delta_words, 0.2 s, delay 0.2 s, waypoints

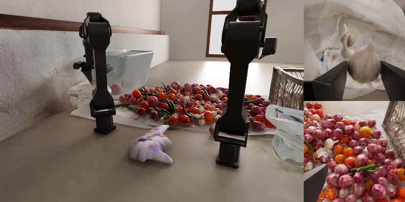R 389 75 835, 36 63 68, 89 -1 -46, 86. L -285 209 973, -3 99 12, 95 6 -31, 32. Camera 354, 0 30 95, 100 0 0

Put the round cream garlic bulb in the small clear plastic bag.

R tipaway 0 L left 1 down 37 away 1 tipnear 2 ccw 1 close 11
